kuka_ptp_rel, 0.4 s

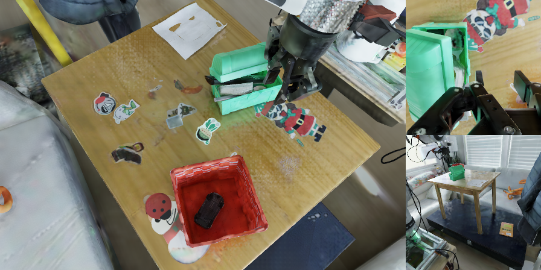R joints 39 2 -30 -108 -5 117 32, 593 80 116, 12 -5 -99, 34 94 -1, 43. Camera 893 242 548, -28 -35 -89, -78 62 0

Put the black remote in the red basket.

PTP_REL {A1 -0.85, A2 -1.76, A3 -0.92, A4 -1.54, A5 -0.30, A6 0.08, A7 -2.53}
GRIP(42.8)
